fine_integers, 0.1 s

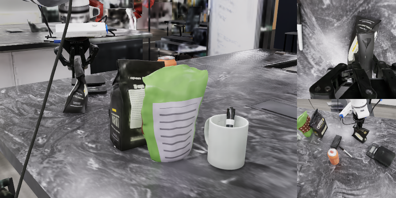R 419 33 114, 10 15 -98, -86 51 -1, 26. Camera -184 -829 354, 70 65 -30, 68 -73 0
41930,3292,11405,-14769,25886,1216,2553

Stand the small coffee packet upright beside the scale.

41958,3279,11669,-14788,25928,1299,4959
